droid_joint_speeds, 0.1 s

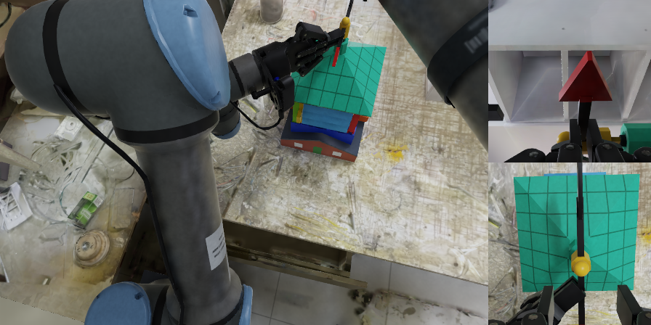R joints -57 -112 -64 -93 90 38, 617 -10 464, 0 1 -100, -10 -100 -1, 46. L joints -78 -128 -119 69 23 -272, 587 3 383, 58 -81 0, 0 -1 -100, 7. Camera 91 7 885, 36 21 -91, 23 -96 -13

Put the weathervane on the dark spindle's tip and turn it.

[0.00, 0.00, 0.00, 0.00, 0.00, 0.00, 0.47, 0.00, -0.03, 0.00, 0.02, 0.00, 0.00, 1.00]
